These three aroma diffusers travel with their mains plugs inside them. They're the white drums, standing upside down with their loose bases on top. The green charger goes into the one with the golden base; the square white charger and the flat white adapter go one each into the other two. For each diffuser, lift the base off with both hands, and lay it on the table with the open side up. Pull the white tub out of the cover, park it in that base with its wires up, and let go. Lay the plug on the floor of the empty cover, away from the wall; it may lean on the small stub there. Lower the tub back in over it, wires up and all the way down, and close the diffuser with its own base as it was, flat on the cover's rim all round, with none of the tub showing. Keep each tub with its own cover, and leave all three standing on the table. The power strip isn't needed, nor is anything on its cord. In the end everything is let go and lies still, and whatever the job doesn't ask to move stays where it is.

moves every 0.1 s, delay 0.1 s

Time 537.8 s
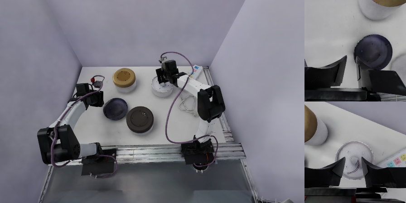C560 R517684406467561572591499542056 L412694359509577563599501485034

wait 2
L501504500
L502507501
L505514504
L507521505
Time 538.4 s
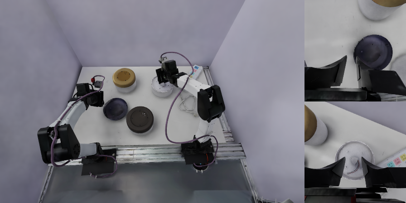C560 R517684406467561572591499542056 L413695360509577564599502484034

L506526503
L503527501
L500525500
L499522501501498498500
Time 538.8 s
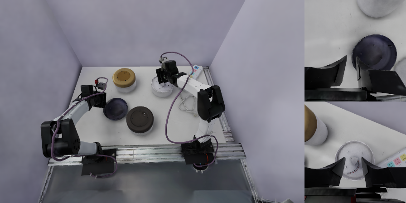C560 R517684406467561572591499542056 L414701361510578562598502482034

L500520500501498498500
L500518500
L500513499
L500509499
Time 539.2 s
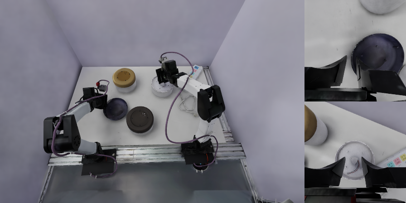C560 R517684406467561572591499542056 L414707361510577563598502482034

L500506498
L500505497
L500505496499498498500
L500506495499498498500
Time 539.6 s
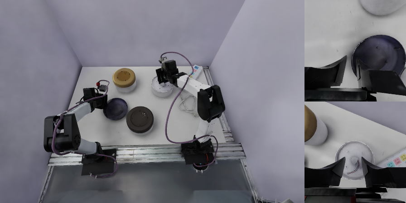C560 R517684406467561572591499542056 L414708362509576564598503483034

L501505495498498498500
L501503497
hold
hold
